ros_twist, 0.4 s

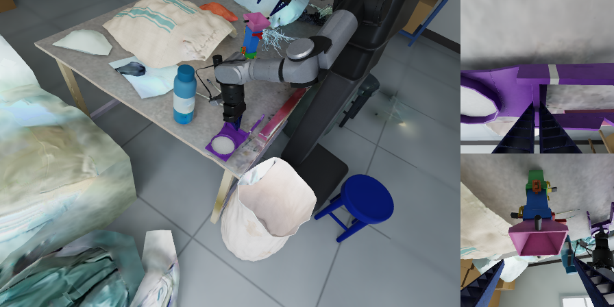R 378 133 340, 15 48 -86, -96 30 0, 102. L 121 520 43, -26 -6 -96, 17 -98 2, 8. Camera -246 1158 868, 29 -51 -81, -72 -67 17

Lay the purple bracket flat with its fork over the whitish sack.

right_twist: {linear: {x: -0.014, y: -0.030, z: -0.006}, angular: {x: 0.02, y: 0.02, z: 0.09}}
right_gripper: {position: 0.062}
left_twist: {linear: {x: -0.007, y: 0.008, z: 0.004}, angular: {x: -0.01, y: 0.00, z: -0.12}}
left_gripper: {position: 0.000}
